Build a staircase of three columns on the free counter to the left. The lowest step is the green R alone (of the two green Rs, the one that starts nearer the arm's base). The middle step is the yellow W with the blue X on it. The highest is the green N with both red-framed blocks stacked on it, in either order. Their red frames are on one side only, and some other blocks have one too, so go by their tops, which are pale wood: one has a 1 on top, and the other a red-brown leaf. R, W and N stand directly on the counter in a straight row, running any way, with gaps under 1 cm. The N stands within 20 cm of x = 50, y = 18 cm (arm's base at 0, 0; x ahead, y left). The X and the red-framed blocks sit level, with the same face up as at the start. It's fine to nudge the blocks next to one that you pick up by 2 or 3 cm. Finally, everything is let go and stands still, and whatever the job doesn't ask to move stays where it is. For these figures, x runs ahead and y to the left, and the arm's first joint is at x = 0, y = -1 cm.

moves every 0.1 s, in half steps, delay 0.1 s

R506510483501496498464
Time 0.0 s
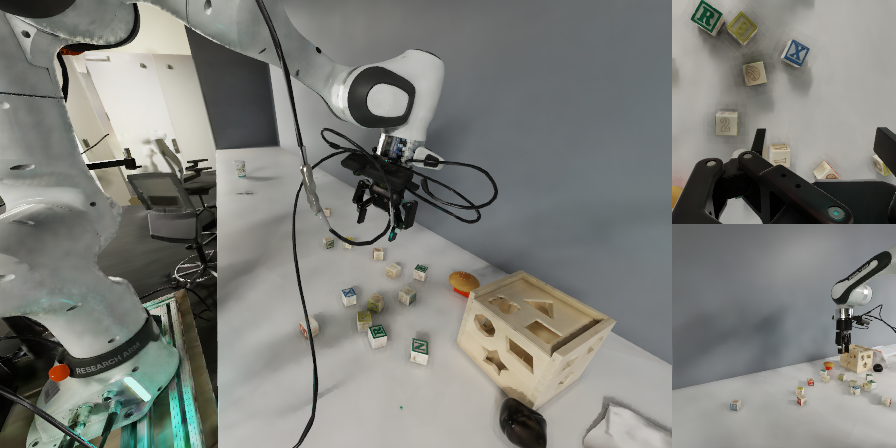C527 R522570374479598504430482569087e428465335

R512518468500492496464
R521530446501486494467
R528540427500482491476
R531544417499480488486
R531546412499478488495
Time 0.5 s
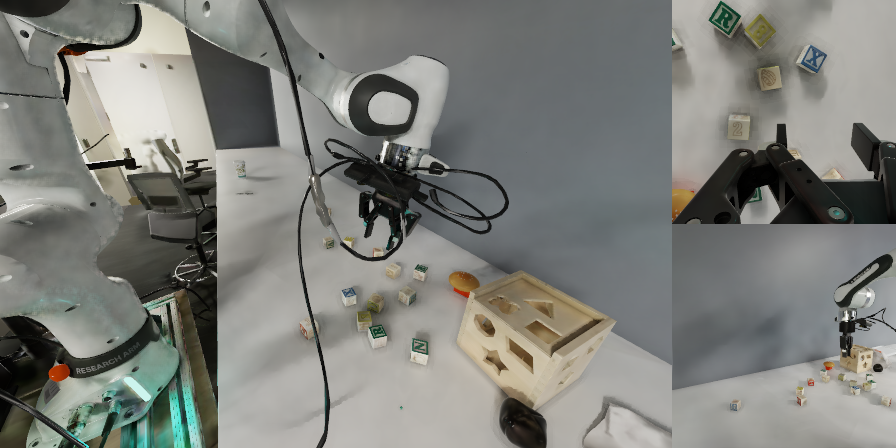C527 R525574366481598504425483564051e429465334

R529544416499476488500
R531544417499476488500
R530544419499476488500
R530544419499476488500
R530544419499476488500
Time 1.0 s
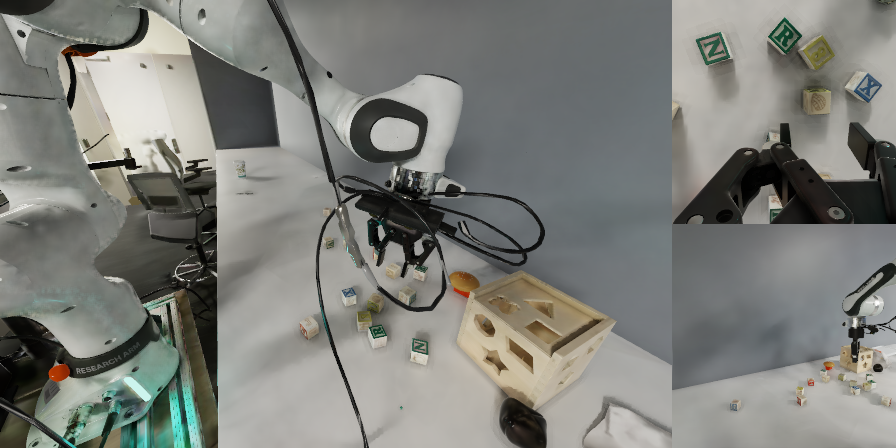C527 R530582351487599502417488554052e431466332

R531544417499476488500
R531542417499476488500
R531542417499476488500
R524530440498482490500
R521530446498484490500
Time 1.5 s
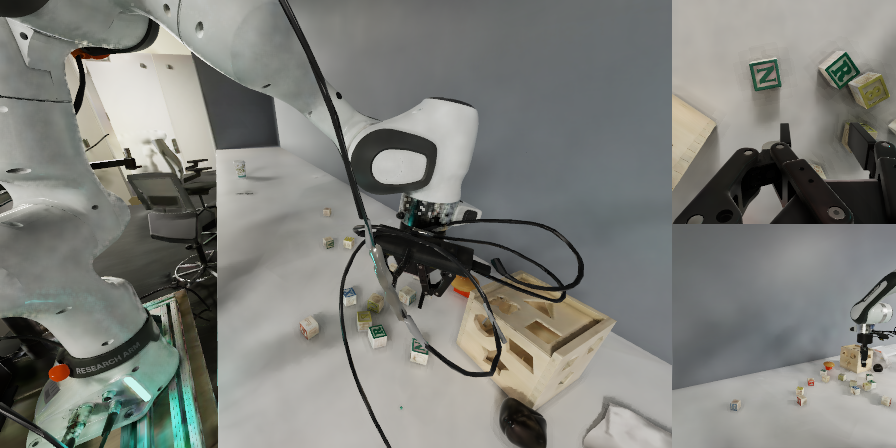C527 R534589338492600501411492545052e434467330

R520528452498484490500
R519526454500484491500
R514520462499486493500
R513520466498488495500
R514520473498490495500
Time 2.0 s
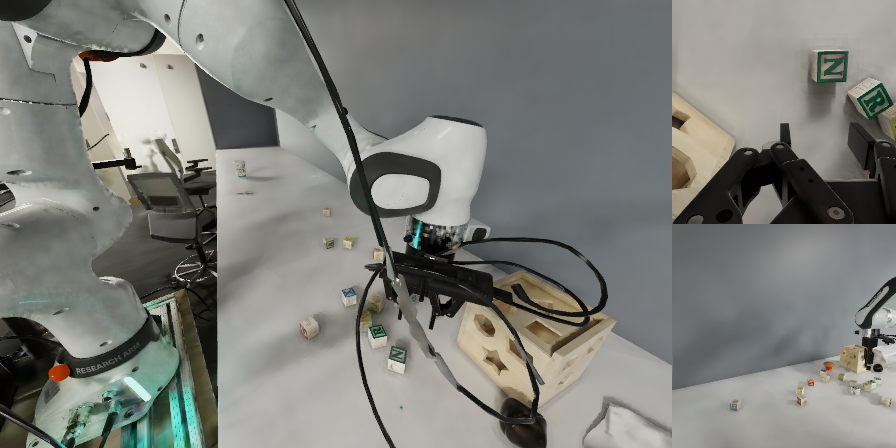C527 R537595331496600501408496538052e437468328

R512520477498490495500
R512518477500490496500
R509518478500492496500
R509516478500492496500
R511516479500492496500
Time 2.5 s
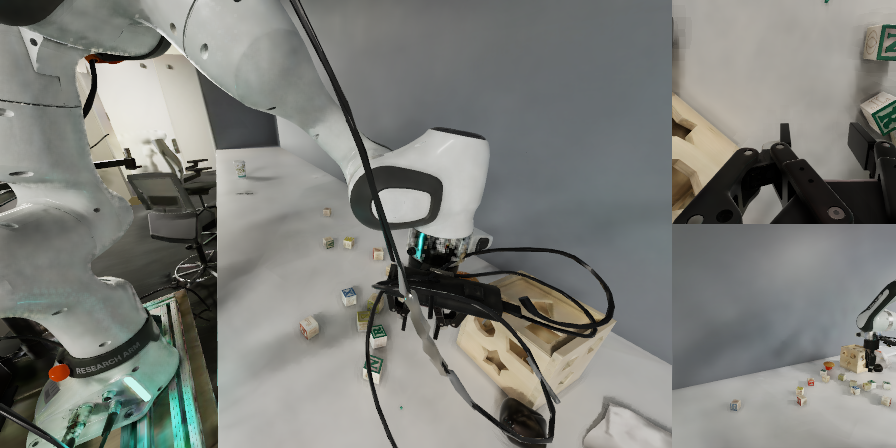C527 R538598328497600500406497534052e438469328

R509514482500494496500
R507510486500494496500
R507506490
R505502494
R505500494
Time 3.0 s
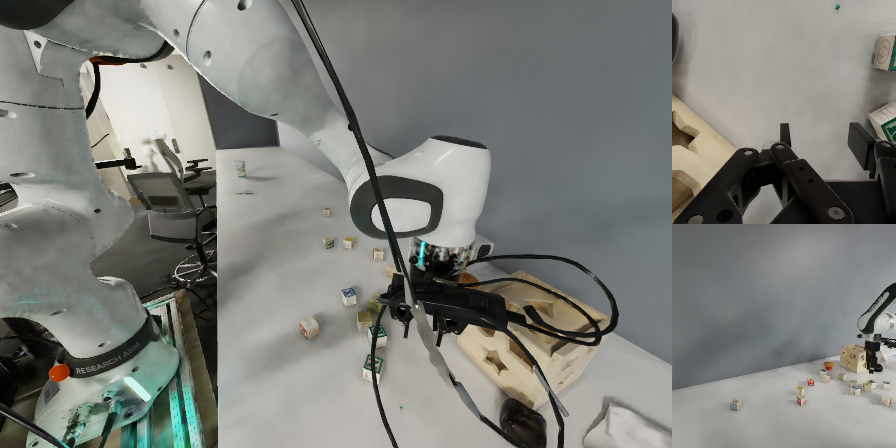C527 R539599326498600500406498533052e439470327

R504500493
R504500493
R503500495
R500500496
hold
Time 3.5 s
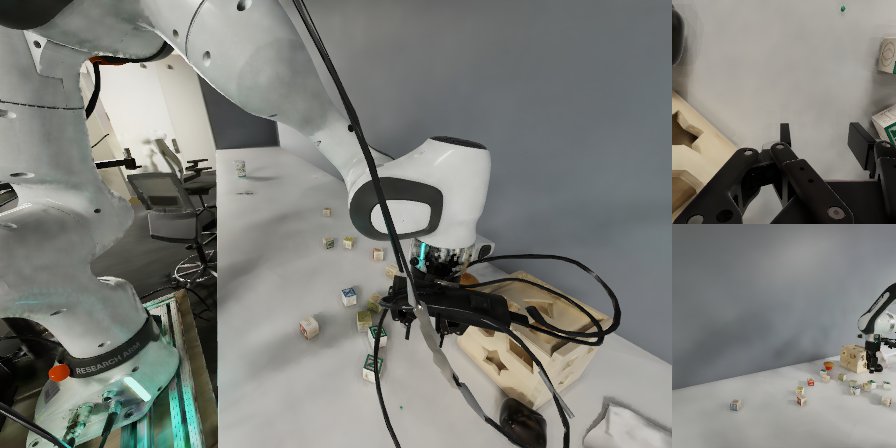C527 R539600325499600500405499531052e439470327

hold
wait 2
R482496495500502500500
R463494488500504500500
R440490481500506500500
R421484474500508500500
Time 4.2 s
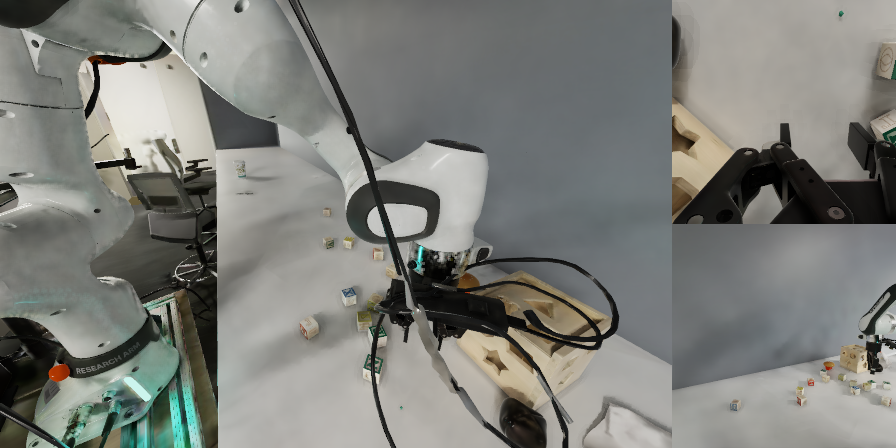C527 R537601324499600500405499532052e438469327

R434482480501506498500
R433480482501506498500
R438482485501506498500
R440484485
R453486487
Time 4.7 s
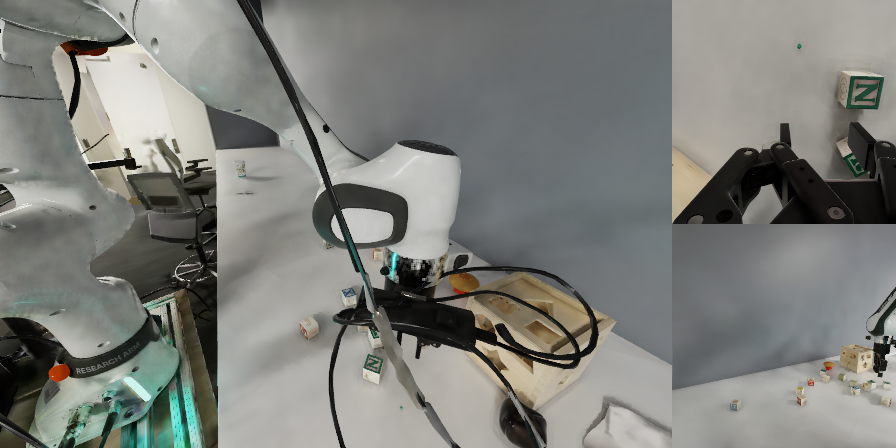C527 R527600321499600501406499535052e431466325

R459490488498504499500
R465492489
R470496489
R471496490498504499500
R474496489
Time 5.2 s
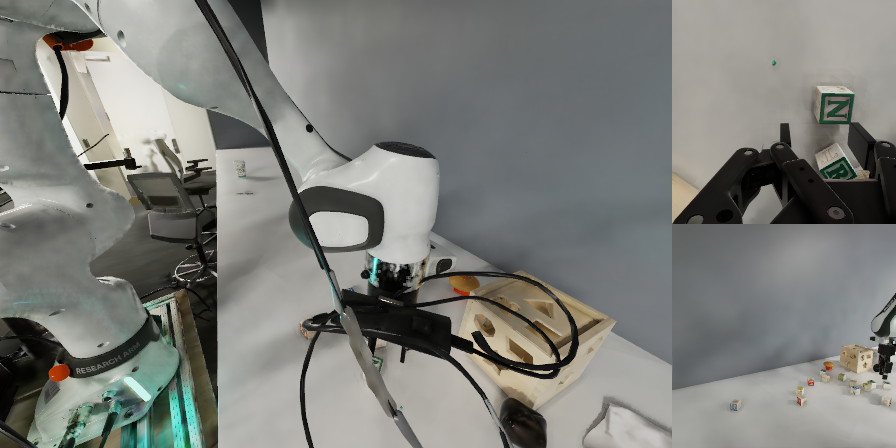C527 R521600319499600501407499536052e427464324

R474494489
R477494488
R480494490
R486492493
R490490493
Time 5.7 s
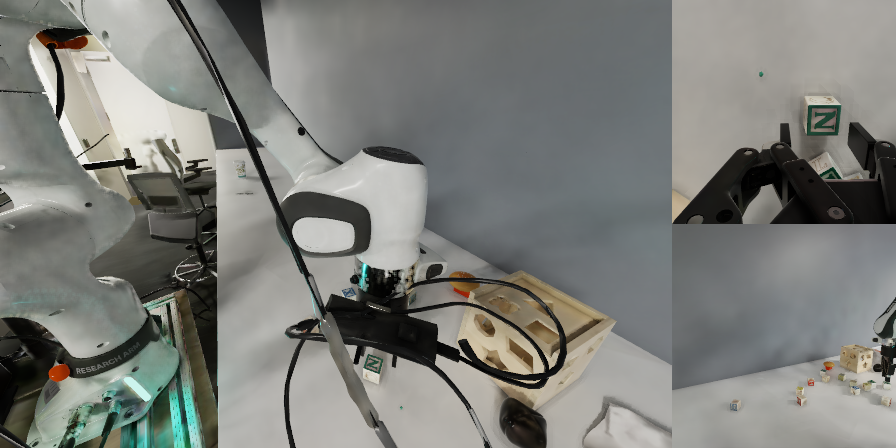C527 R517601318499600502407499537052e425463324

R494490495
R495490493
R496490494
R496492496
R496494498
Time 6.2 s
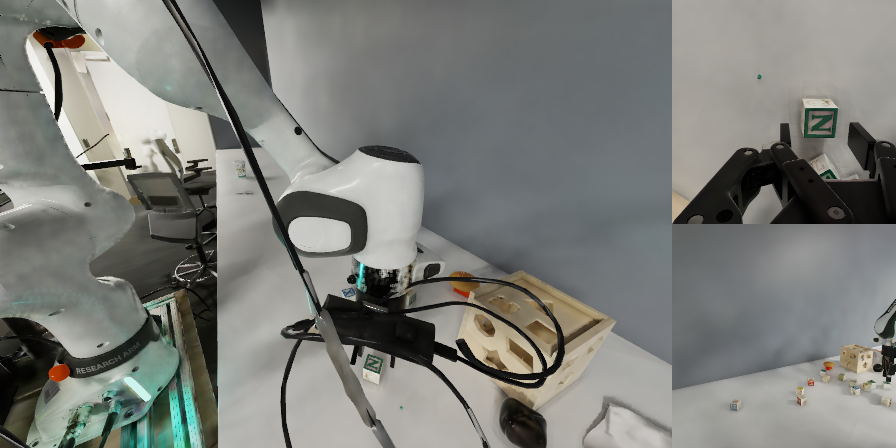C527 R517600318499600501407499537052e424462324

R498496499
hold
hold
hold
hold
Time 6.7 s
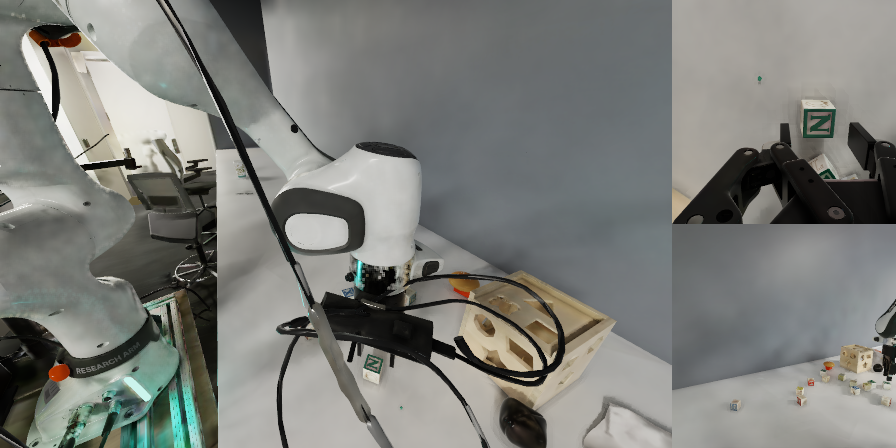C527 R516599317500600501407500537052e423462324

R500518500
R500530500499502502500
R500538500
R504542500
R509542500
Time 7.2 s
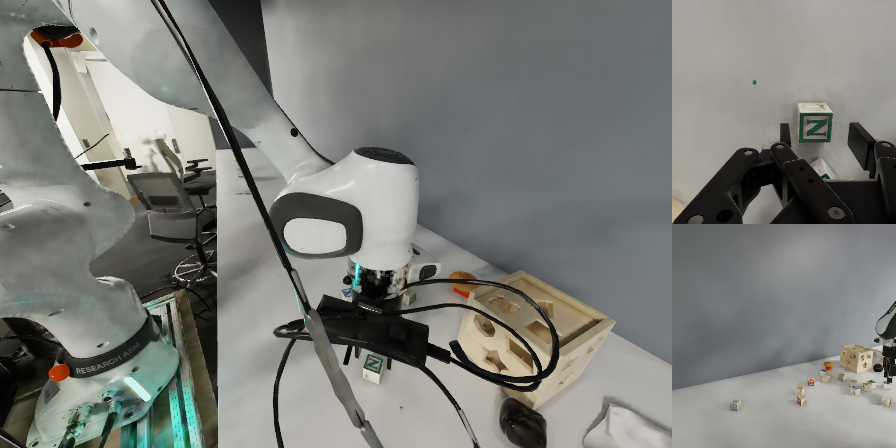C527 R515602317499600500408499538052e424463324

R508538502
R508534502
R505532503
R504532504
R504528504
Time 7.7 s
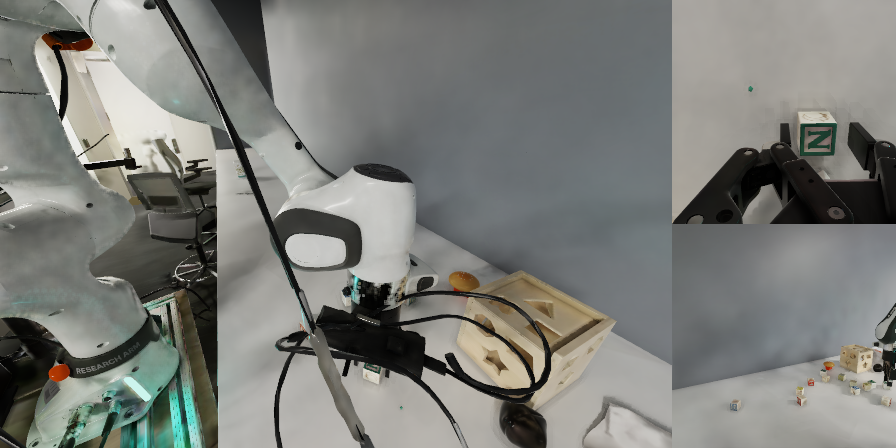C527 R515606317499600500408499538052e427464324

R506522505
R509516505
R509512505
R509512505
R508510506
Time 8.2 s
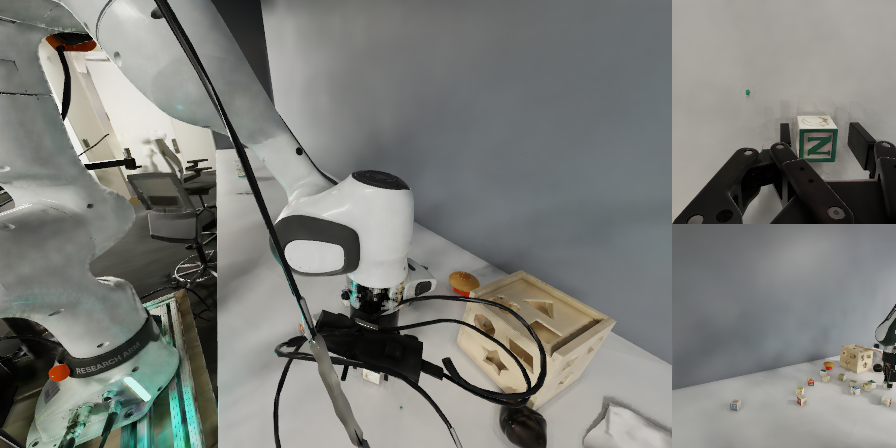C527 R515608317499600499408499538052e428464324

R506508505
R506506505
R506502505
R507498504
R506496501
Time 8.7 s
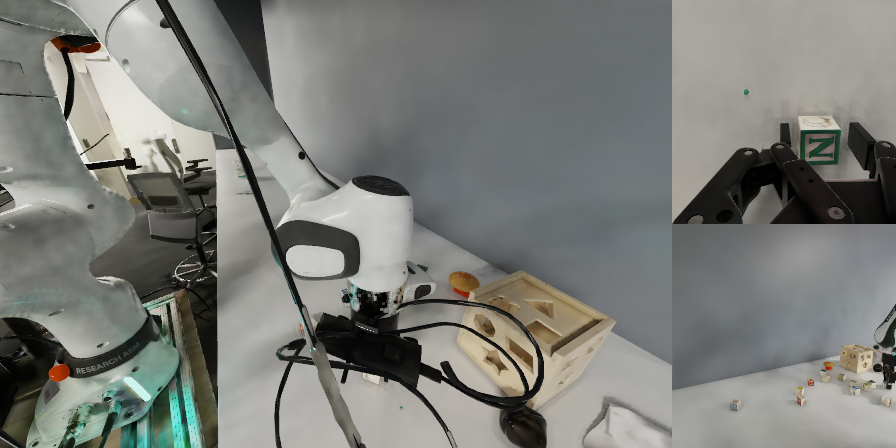C527 R515609317499600500408499539052e429465324

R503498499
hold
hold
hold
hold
